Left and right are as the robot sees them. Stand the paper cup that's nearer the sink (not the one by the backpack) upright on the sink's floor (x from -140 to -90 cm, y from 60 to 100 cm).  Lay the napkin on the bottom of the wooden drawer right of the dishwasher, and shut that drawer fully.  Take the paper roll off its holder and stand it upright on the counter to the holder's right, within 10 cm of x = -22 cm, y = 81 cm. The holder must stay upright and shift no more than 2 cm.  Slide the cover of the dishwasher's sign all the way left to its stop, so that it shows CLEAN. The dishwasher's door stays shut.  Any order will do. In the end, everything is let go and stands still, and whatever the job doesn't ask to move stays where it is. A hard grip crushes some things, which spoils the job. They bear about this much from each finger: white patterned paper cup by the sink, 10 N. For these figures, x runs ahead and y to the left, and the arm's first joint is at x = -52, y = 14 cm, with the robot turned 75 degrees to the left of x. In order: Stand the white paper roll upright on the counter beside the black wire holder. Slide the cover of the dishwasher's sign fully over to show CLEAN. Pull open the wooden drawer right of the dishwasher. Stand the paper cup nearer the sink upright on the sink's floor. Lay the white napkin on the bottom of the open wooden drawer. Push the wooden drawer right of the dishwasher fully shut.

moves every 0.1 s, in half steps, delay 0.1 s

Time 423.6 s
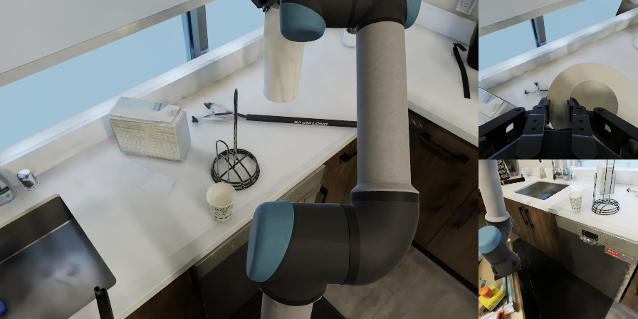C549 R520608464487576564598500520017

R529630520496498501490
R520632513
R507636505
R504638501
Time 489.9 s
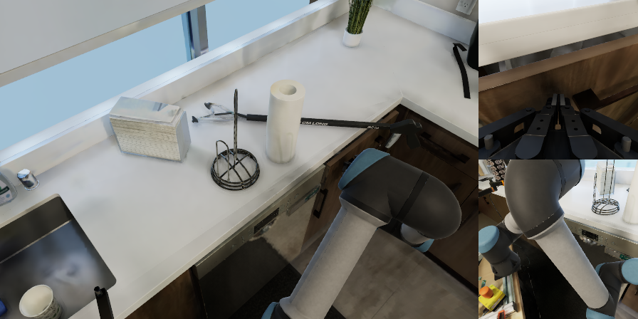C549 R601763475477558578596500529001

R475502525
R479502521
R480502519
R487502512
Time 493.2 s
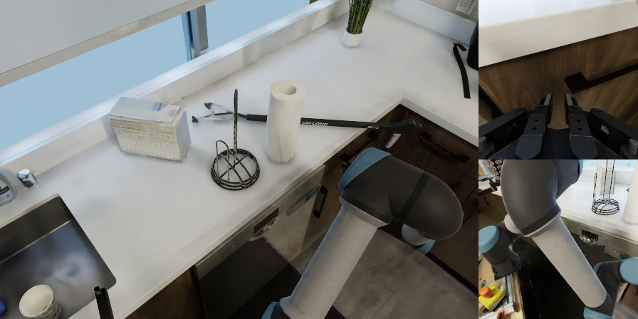C549 R603759469476558578596501529028

R538438420500500500529
R535442427502500500540
R531446431502500500539
R524462450500500500531
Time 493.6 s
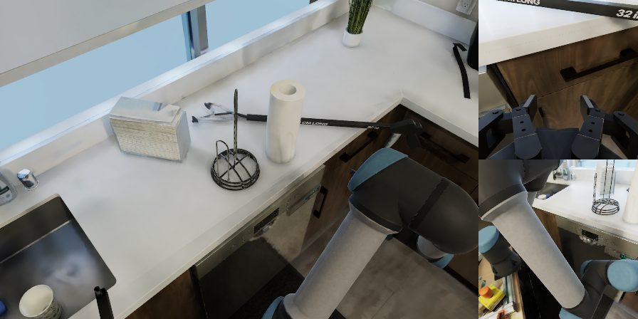C549 R609749455476558578596501529066

R516472466500502500519
R508488487500502500507
R503492494
hold
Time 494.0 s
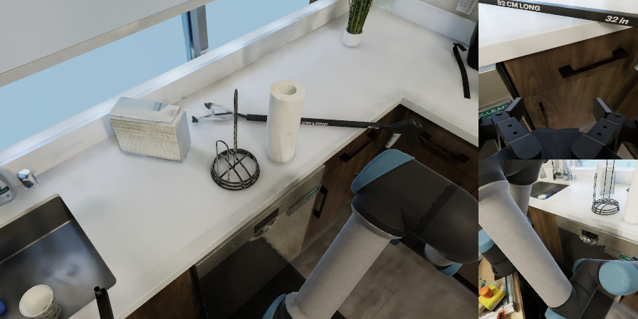C549 R611746451477558578596501528085

hold
hold
hold
hold
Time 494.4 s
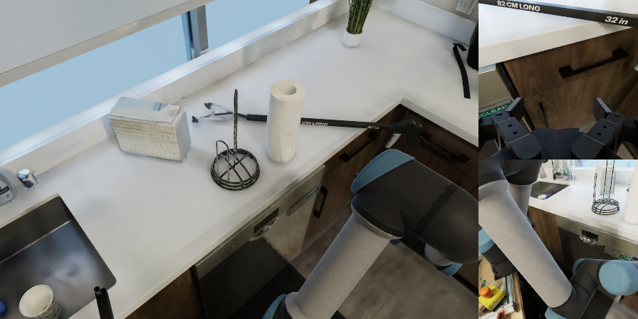C549 R611746451477558578596501528085

hold
hold
hold
hold
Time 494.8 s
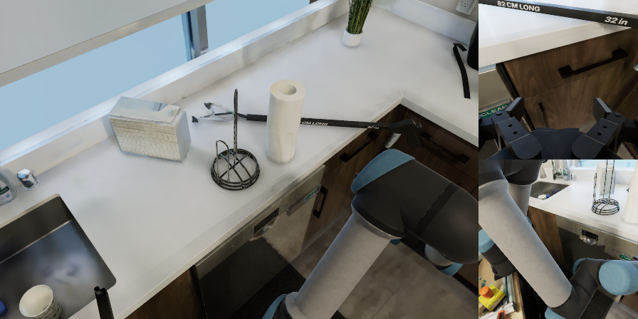C549 R611746451477558578596501528085

hold
hold
hold
hold
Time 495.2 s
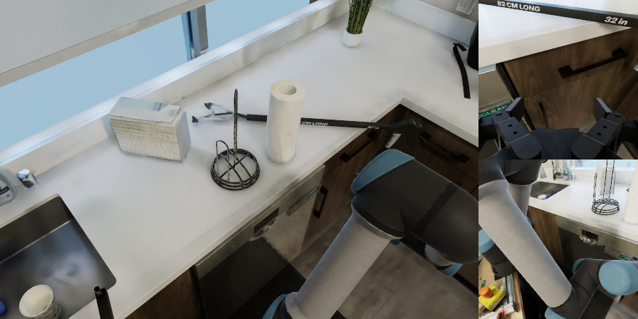C549 R611746451477558578596501528085

done
